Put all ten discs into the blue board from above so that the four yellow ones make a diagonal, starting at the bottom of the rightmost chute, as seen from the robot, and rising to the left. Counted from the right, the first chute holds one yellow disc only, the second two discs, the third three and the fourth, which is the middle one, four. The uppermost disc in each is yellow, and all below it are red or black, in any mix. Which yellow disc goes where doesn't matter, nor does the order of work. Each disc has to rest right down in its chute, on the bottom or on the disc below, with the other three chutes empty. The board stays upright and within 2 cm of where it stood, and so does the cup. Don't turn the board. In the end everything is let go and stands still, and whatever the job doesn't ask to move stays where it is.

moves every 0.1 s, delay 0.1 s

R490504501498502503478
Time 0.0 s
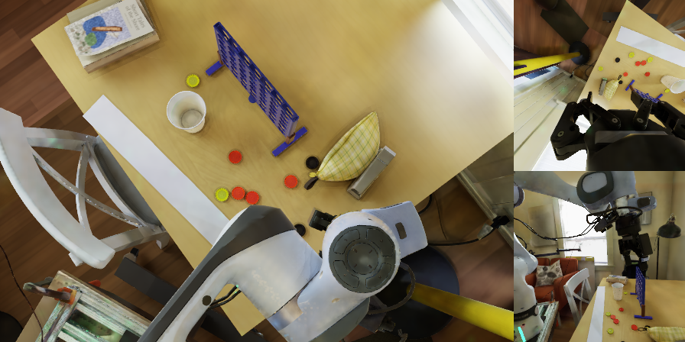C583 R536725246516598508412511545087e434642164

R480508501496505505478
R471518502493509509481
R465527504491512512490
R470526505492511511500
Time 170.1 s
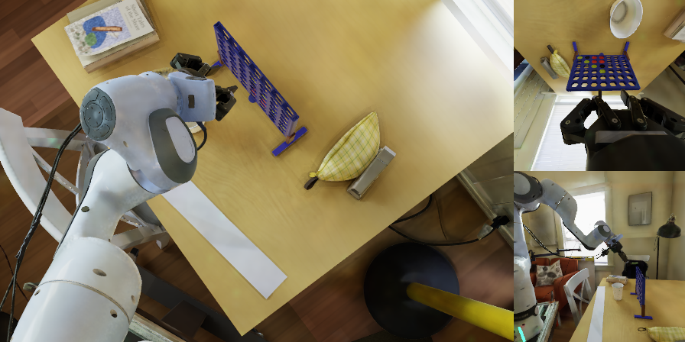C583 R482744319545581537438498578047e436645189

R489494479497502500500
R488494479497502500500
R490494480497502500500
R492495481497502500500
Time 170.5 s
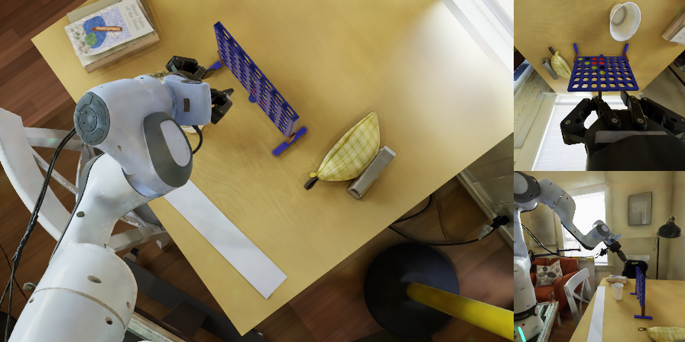C583 R480743317545581537438498578047e436644187

R494496483497502500500
R496497484497502500500
R496498485497502500500
R496498485497502500500
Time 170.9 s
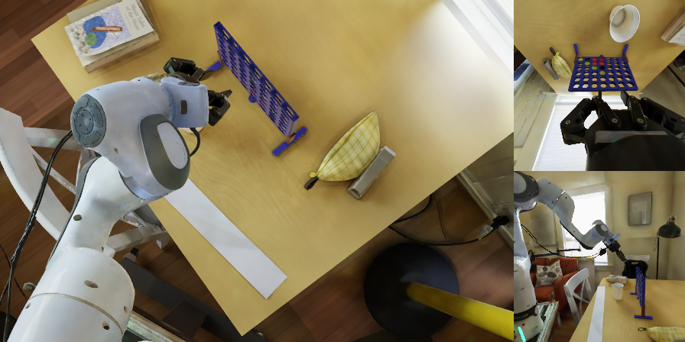C583 R479743316545581537438499578047e435644185

R496498487
R497498491
R499499495
R501500498
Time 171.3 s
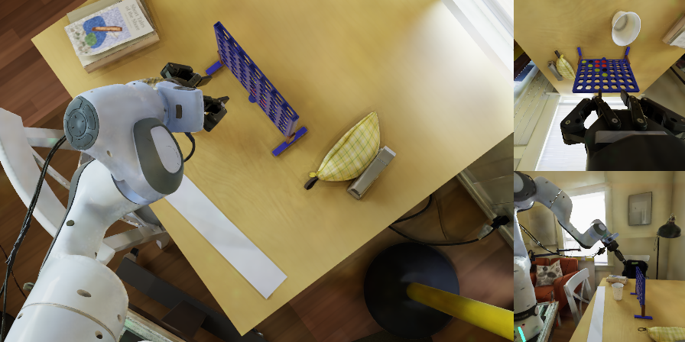C583 R478742313546582535439500580047e435643183

hold
R502501502
R501501502
R500501503
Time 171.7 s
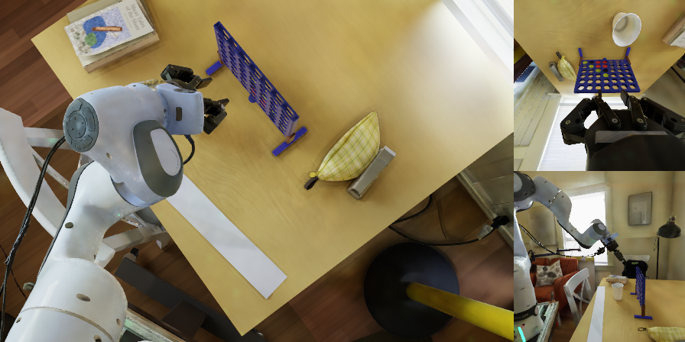C583 R478742312546582534440500580047e434643182

R500501503
R500501503
R500501503
R501501503
R500501503
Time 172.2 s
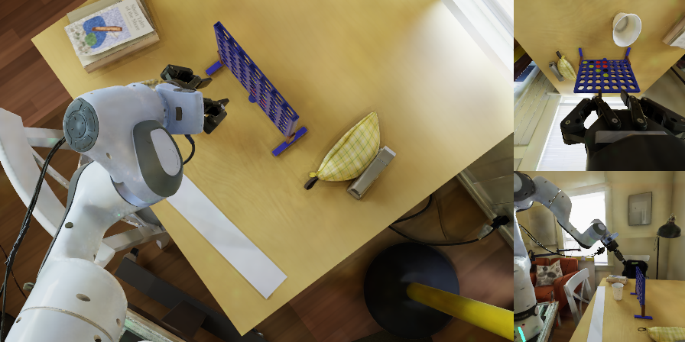C583 R478742312546582534440501580047e434643182

R500501503
R500501503
R500501503
R500500503
R500500503
R500499502
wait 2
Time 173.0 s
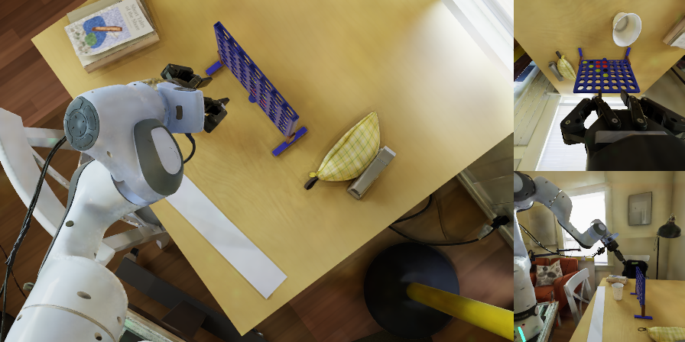C583 R478742313546582534439501580047e434643183

hold
hold
